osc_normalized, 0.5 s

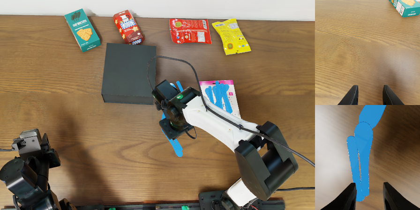R 242 -100 57, -4 -2 -100, 43 -90 1, 28. L 234 310 141, 88 10 -46, 12 -99 1, 25. Camera 31 45 924, 33 -10 -94, -11 -99 7

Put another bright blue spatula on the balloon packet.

[-0.002, -0.002, -0.004, 0.000, 0.000, 0.000, 0.37, 0.000, 0.000, 0.000, 0.000, 0.000, 0.000, 0.44]
